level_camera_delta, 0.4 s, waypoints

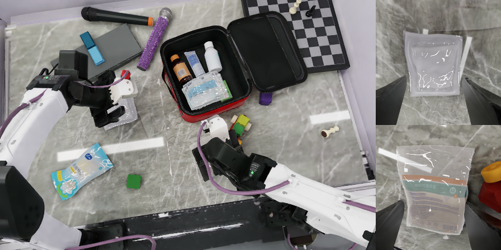R 73 743 52, -35 86 37, 87 15 47, 84. L -230 709 206, 46 88 13, 31 -2 -95, 80. Camera 767, -1 98 20, 100 1 0

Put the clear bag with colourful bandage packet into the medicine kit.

R491501500501499498501 L499490499502499499499
